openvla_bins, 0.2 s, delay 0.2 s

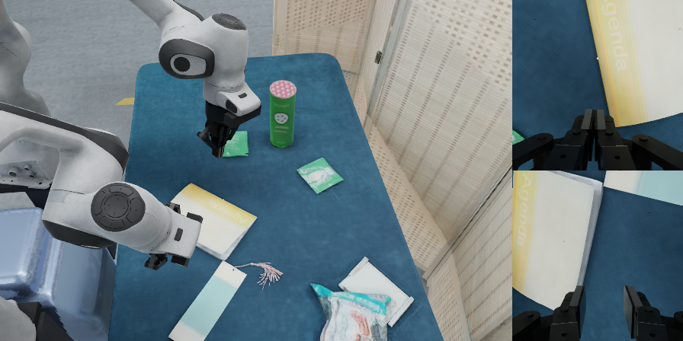R -178 148 903, 4 30 95, -28 92 -28, 30. L -94 -50 1060, -12 75 66, -68 42 -60, 3. Camera 932, 0 -64 -77

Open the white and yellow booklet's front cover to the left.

129 127 138 133 121 113 89 134 136 131 127 120 120 5
